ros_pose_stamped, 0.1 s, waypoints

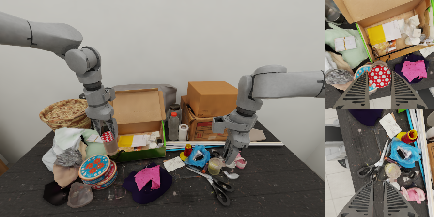R 271 -260 170, 0 0 -100, 98 -18 0, 28. L 343 272 239, 7 1 -100, -21 -98 -2, 62. Base. Camera -119 26 649, 87 0 -50, 0 -100 1
right_pose: {position: {x: 0.2706, y: -0.2597, z: 0.1696}, orientation: {x: -0.768, y: -0.641, z: -0.002, w: 0.000}}
right_gripper: {position: 0.0280}
left_pose: {position: {x: 0.3430, y: 0.2722, z: 0.2395}, orientation: {x: -0.994, y: 0.105, z: -0.035, w: 0.007}}
left_gripper: {position: 0.0616}
base: {forward: 0.0000, left: 0.0000, turn_left: 0.000}

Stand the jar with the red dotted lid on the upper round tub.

right_pose: {position: {x: 0.2715, y: -0.2596, z: 0.1695}, orientation: {x: -0.770, y: -0.638, z: -0.001, w: 0.001}}
right_gripper: {position: 0.0286}
left_pose: {position: {x: 0.3296, y: 0.3223, z: 0.2446}, orientation: {x: -0.993, y: 0.114, z: -0.025, w: 0.007}}
left_gripper: {position: 0.0569}
base: {forward: -0.0009, left: 0.0005, turn_left: 0.000}
